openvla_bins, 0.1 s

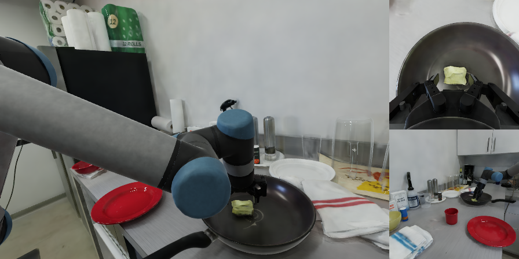R 140 215 524, 19 81 56, 98 -9 -20, 75. Camera 392, -14 -97 -22

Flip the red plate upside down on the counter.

119 115 127 128 128 128 161
